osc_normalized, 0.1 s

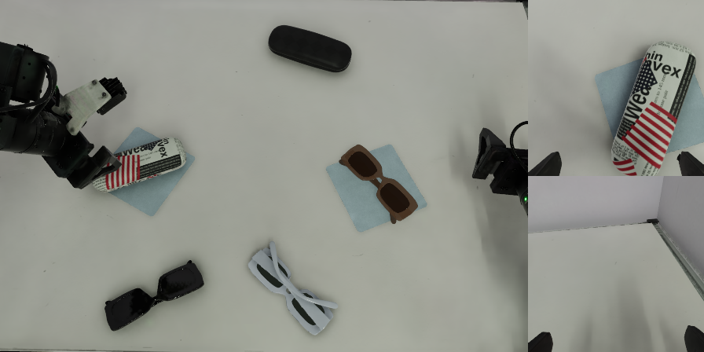R 375 -392 95, 96 -5 -29, -7 -100 -6, 95. L 372 257 87, 39 -30 -87, -75 -66 -10, 90. Camera 2 -2 712, 45 0 -89, 0 -100 0

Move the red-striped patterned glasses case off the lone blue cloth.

[0.000, 0.000, 0.000, 0.000, 0.000, 0.000, -1.00, 0.002, -0.036, 0.001, 0.068, 0.071, -0.058, -0.87]
